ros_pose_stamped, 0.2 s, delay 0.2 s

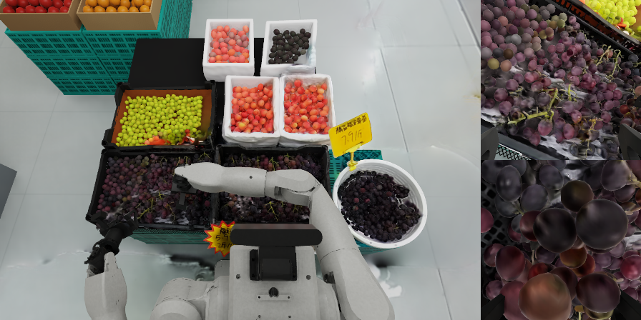R 433 328 140, 1 11 -99, 5 99 11, 67. L 288 534 245, 80 1 -60, 31 -86 40, 89. Camera 63 59 1325, 40 2 -91, 2 -100 -2
right_pose: {position: {x: 0.4334, y: 0.3282, z: 0.1403}, orientation: {x: 0.027, y: 0.998, z: 0.057, w: 0.005}}
right_gripper: {position: 0.0666}
left_pose: {position: {x: 0.2882, y: 0.5343, z: 0.2455}, orientation: {x: 0.862, y: 0.235, z: 0.435, w: 0.111}}
left_gripper: {position: 0.0889}

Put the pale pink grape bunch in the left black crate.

right_pose: {position: {x: 0.4321, y: 0.3304, z: 0.1178}, orientation: {x: 0.021, y: 0.998, z: 0.059, w: 0.003}}
right_gripper: {position: 0.0651}
left_pose: {position: {x: 0.2881, y: 0.5344, z: 0.2457}, orientation: {x: 0.862, y: 0.235, z: 0.435, w: 0.111}}
